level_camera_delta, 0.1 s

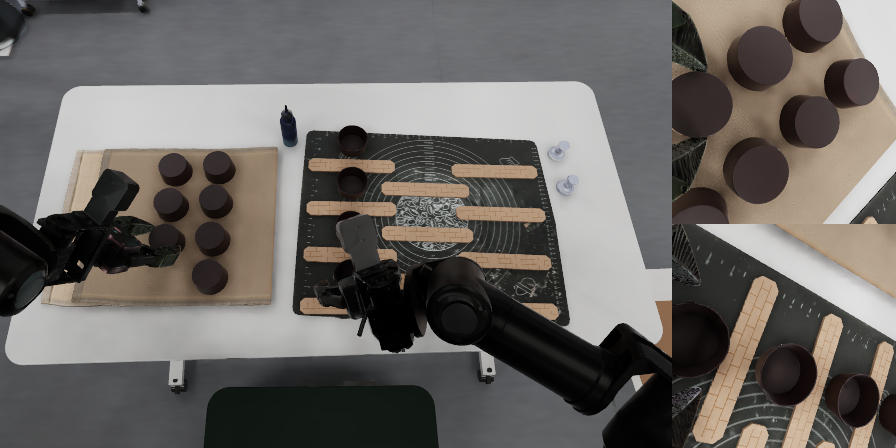R 43 824 236, -17 87 46, 94 0 35, 84. L -301 823 300, 30 87 39, 80 0 -60, 58. Camera 854, 2 93 38, 100 -2 0

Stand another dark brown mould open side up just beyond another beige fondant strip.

R498478504500501503499 L501486499500500500490
